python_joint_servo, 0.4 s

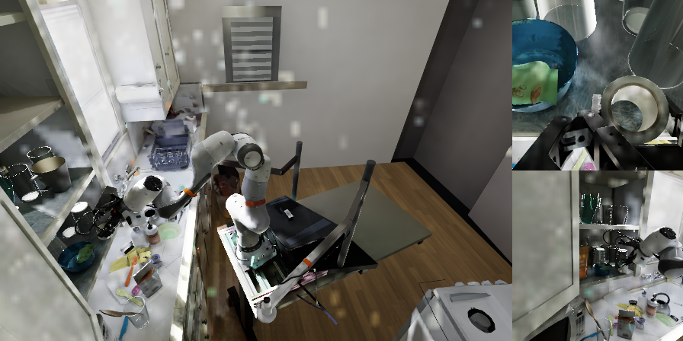R joints 19 -20 -27 -136 -52 160 -128, 602 -86 418, 70 -25 -66, -32 -95 2, 58. Camera 330 841 1250, -33 -74 -59, -91 41 0
arm.servo_j([0.337, -0.350, -0.468, -2.368, -0.914, 2.784, -2.240])
arm.gripper.move(0.058)

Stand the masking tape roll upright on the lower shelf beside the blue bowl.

arm.servo_j([0.337, -0.348, -0.476, -2.374, -0.901, 2.819, -2.252])
arm.gripper.move(0.018)
